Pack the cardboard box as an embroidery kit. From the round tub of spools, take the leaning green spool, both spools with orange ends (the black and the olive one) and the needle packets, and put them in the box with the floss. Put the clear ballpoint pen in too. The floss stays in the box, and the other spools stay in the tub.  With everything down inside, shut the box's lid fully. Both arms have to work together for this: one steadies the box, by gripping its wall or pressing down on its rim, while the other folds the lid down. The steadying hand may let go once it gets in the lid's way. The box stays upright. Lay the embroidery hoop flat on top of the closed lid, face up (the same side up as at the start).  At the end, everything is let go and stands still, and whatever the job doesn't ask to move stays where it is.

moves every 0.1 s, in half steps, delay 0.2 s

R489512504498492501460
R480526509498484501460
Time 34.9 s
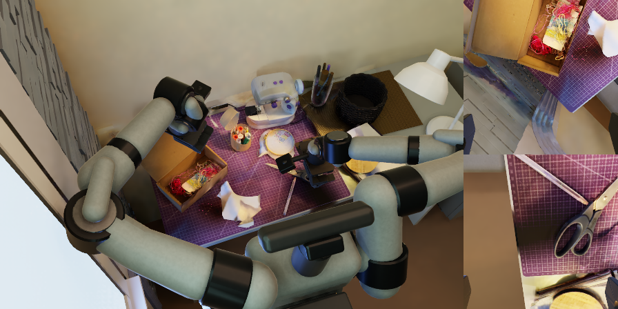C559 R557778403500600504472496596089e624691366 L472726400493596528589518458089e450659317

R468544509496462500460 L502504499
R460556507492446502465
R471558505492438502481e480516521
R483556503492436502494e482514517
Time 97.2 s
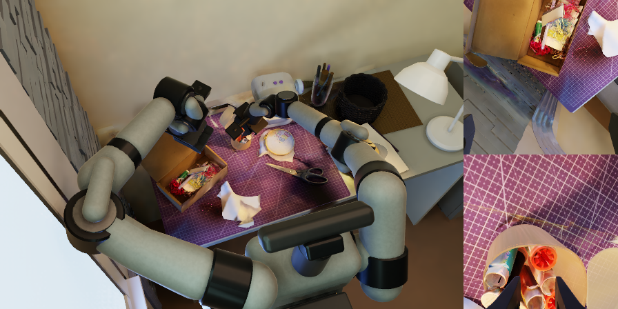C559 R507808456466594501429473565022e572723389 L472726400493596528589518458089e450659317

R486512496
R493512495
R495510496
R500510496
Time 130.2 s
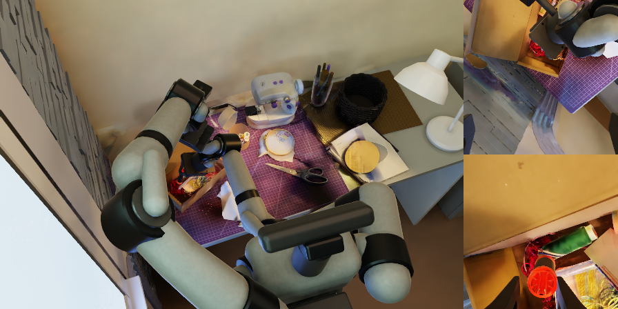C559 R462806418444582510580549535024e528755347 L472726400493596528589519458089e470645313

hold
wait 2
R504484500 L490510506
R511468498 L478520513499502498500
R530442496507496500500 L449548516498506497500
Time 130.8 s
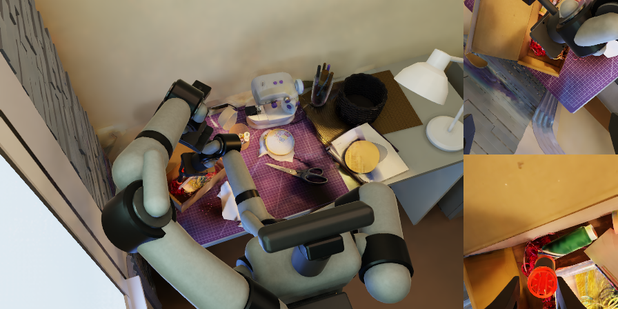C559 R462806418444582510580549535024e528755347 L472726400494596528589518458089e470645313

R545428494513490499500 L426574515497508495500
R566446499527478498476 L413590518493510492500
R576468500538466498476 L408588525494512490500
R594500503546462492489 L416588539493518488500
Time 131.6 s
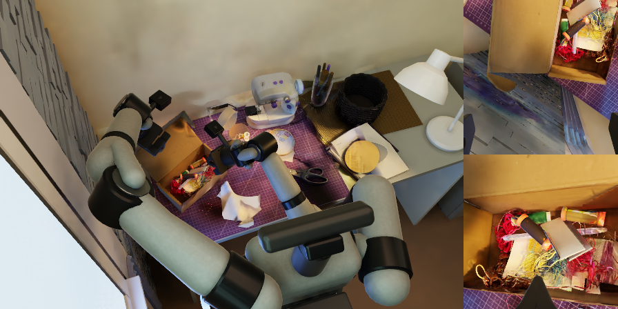C559 R486792420439575525561525575000e565768351 L443754415511597524580506440089e459662331

R513542495505492497500 L462614550492514491500
R497518495 L480618530493512492500
R498506497 L495614515494508494500
L504582502496504498500
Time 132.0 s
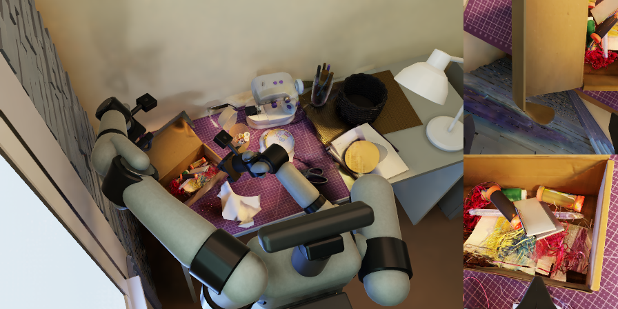C559 R490801419438574525556520580000e578769352 L433773426518596519573499432089e457679345

L503554498
L497522499
L495506503
L493500504
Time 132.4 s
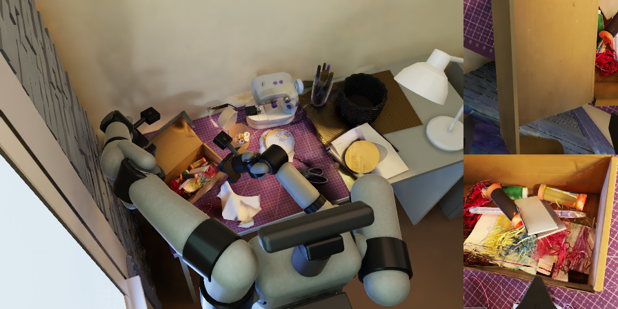C559 R490801419438574525556520581000e578769351 L435786425522596515571495430089e458689350

L493500504
L493500504
L495502503
L497502502
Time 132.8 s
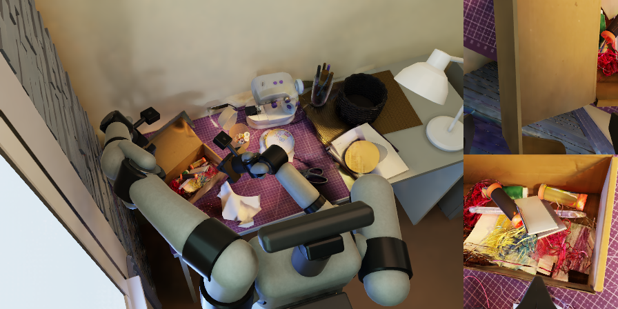C559 R490801419438574525556520581000e578769351 L434785425521596516571496430089e458689350

hold
hold
hold
R498508504
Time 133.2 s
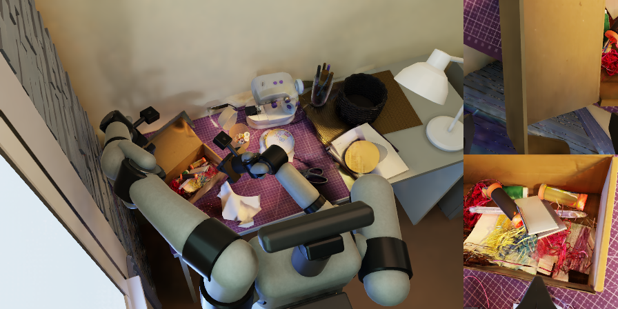C559 R490801419438574525556520581000e578768352 L434785426520596517572497430089e458689350

R493516508
R492528509 L501512497
R491532508 L502522496
R494528501 L506542490
R499528498 L507554489499498498500
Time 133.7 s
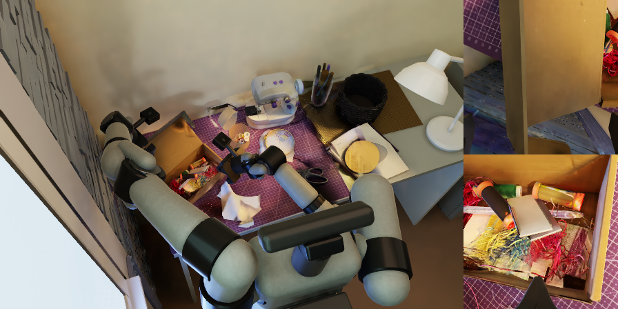C559 R489806421438574525556519581000e578768352 L434787426520596517572497430089e458691350

R504526495 L506548490
R507528492 L505538493
R506522490 L508516493
R507522489 L513502490
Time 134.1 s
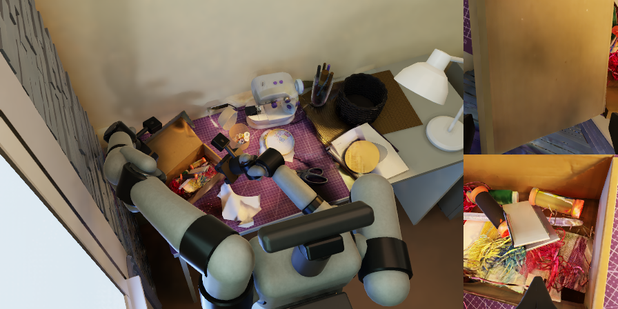C559 R487807422436573526555519581000e577768352 L435796424521596516572496431089e457695351

R509522488 L515498486
R509522488 L510500485
R507520489 L509490483
R507520489 L510482481
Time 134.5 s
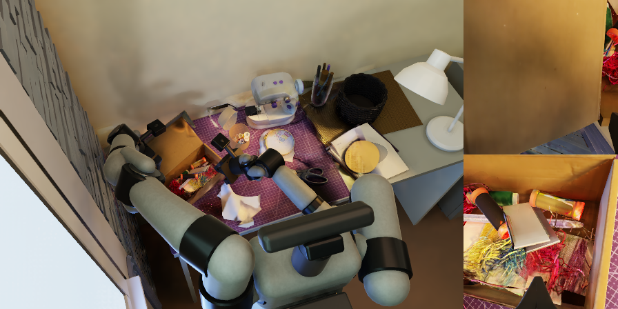C559 R487807422436572527555519581000e577768352 L437797423520596517571498430089e456693350

R507520489 L523468473495498496500
R507520489 L530456469494498494500
R507520489 L542450457493498492500
R507520489 L544448449494498494500
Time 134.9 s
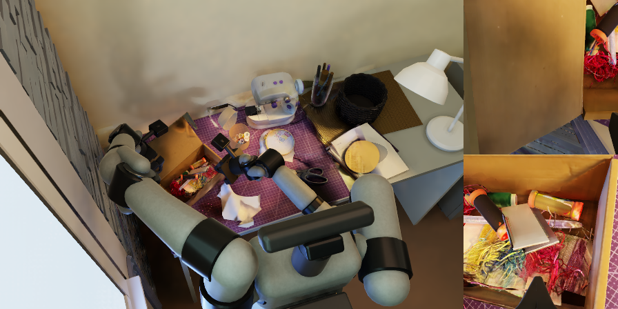C559 R487807422436572527555519581000e577768352 L440792419521596516572496430089e455688347

R505500493 L543458447492498498500
R501480495 L542468448493498500500
R516476491 L540482454493498500500
R527478491 L537492453490498499500
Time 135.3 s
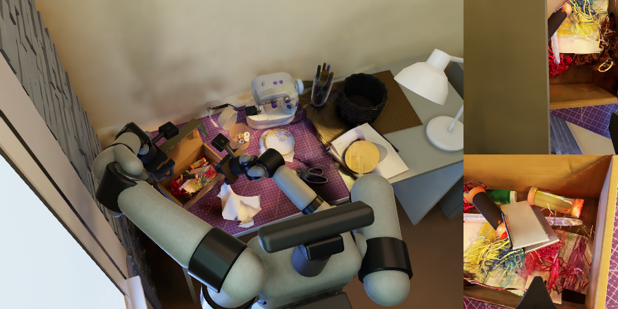C559 R488807421438574525555519581000e578768352 L452784409525596511571490430089e454677340

R563476484501496497500 L531500459490498499500
R594478475498492489500 L531508461491500501500
R612470497500484477518 L523512468493498500500e488504491
R613466515502476468518 L519512473493498500500e486508492
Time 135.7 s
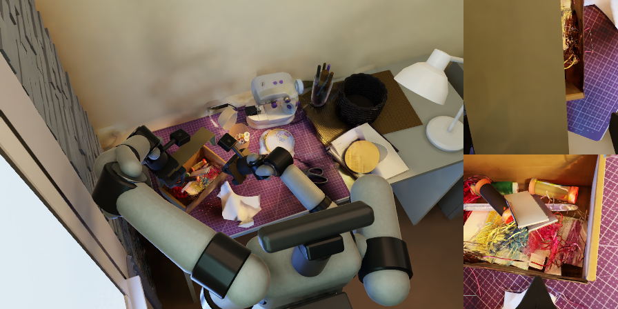C559 R499802418439576523554518583000e586765353 L459784402525597506571486431089e454673338

R615462551507470457514 L513514479
R607462565507464452500e576344622 L511518475493500500500
R600468576507462448500e548320618 L514520473493500500500
R600468592508464447500 L516524472493500500500
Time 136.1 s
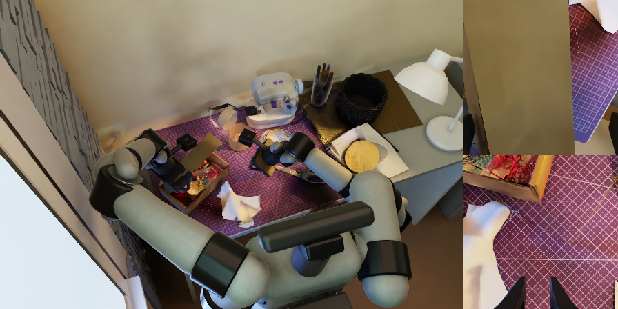C559 R520798422458590511537505593016e602748366 L463785399525597504571484431089e453674337

R591476605511468455500 L523534468490500499500
R579484609511472463500 L528542465487500498500
R555514583508480474500 L529550467487500498500
R529536555504488484500 L526552469487500498500
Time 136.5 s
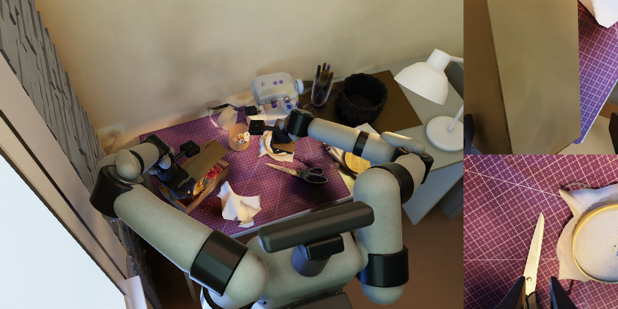C559 R541797439489599508513493599016e604723381 L466791395525597500571482432089e453677339

R496540516500490493500 L518554476487500498500
R489532502 L509552483488500500500
R487514501 L504540486491500501500e496536514
R492504502 L505530488493500500500e495528507
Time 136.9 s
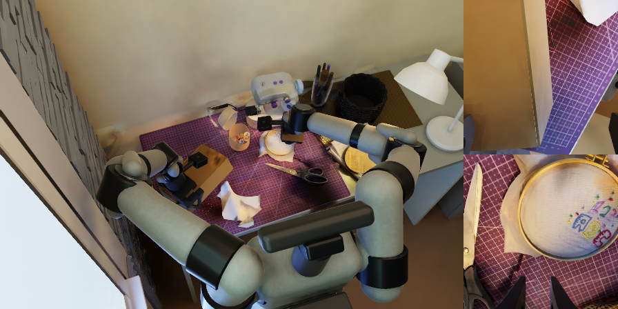C559 R545804446497600509507491599016e600719384 L470801392526596494570477433089e453683342

R493496504 L500516493
R491496505 L498510489
R491496505 L497510488
R491494505 L497508488
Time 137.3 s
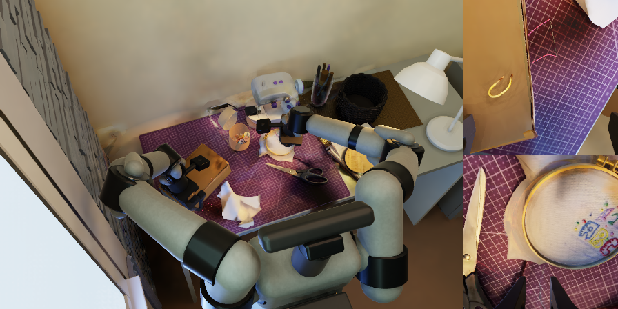C559 R545806445497600509507492599016e599720384 L471803392526596492570476433088e453686344

R494496501 L497508488
R497498502 L497510488
L497508488
L497508488
L497508488
L497510488
R495516499 L497510488
R489534497 L497508488
R483560491 L497508488
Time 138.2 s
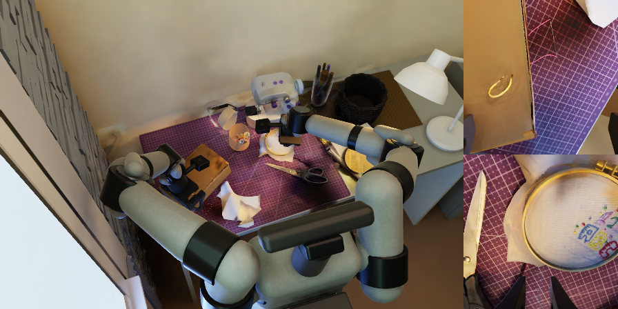C559 R544806446497600509506491599016e599721384 L471803392526596492570476433088e453686344

R481574488 L497508488
R485562490 L497508488
R492544493 L497508488
R498526501 L497510488
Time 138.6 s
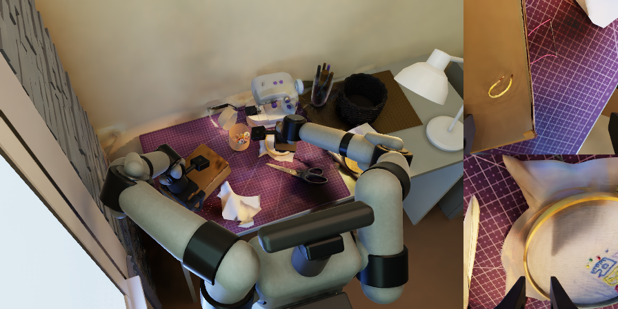C559 R541818444497600509506491599016e594727384 L471803392526596492570476433088e453686344

R501518502 L497510488
R502512496 L497508488
R505512493 L497508488
R505510493 L497508488
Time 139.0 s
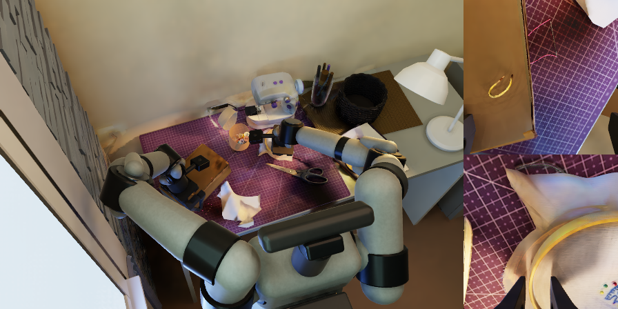C559 R540820446496599510506490599016e592730383 L471803392526596492570476433088e453686344

R505510493 L497508488
R505510493 L497508488
R505510493 L497510488
R505510493 L497508488
R505510493 L497508488
R505510493497500499484 L497496490
R505510493497500499484 L495484491
R505510493497502499494 L486454508500496500500
R505508493 L477430525503492501500
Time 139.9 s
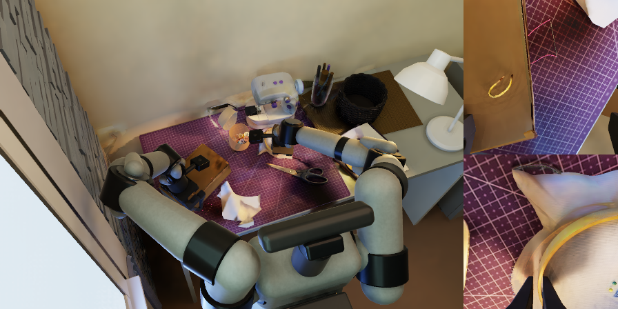C559 R540820446496599511506489599003e592730383 L471803392526596492570476433088e453685343

R504508491 L452418553512484505500
R504508491 L442418571516476504500
R503502494 L430422578518472503500
R501496495 L423422579519472505500
